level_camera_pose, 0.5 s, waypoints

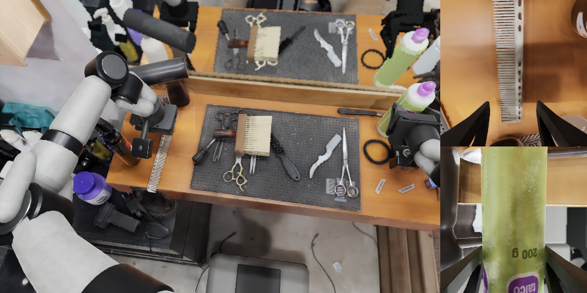R 386 610 341, 14 38 92, -99 0 15, 54. L -199 685 343, 0 100 3, -98 0 20, 46. Camera 726, -6 92 39, 100 7 0
R597652335514538592401500515054 L450671336500600503402500520046

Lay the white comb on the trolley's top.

R596652335514538591401500515085 L450671336500600503402499519045
